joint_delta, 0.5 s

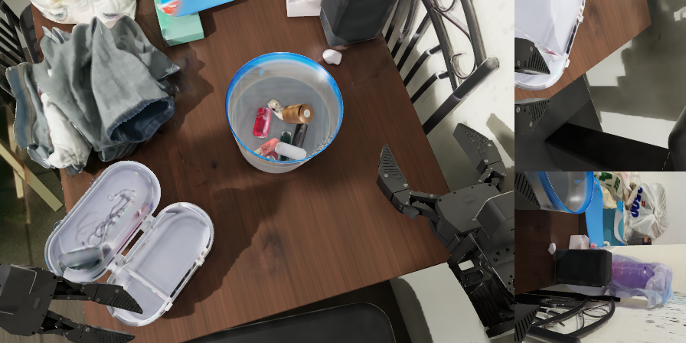R joints 49 -9 -6 -147 -10 17 3, 376 -243 141, 96 11 -27, 11 -99 0, 108. L joints 57 134 -10 -102 37 -53 -24, 189 212 69, -33 -71 -62, -91 42 0, 30. Camera 159 29 777, 29 -5 -95, -18 -98 0

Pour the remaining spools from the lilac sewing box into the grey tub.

L319538356482598401377550
